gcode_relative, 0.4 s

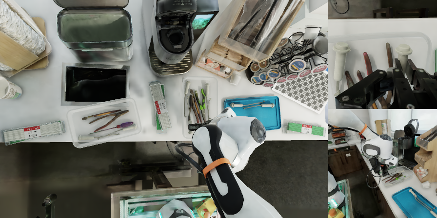R 417 -56 52, 2 28 -96, 7 96 28, 14. Camera 447 205 891, 6 -16 -98, -2 -99 16

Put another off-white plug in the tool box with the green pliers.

G91 G1 X-0.3 Y0.7 Z-8.7 A0.0 B0.0 C0.0 S0.4
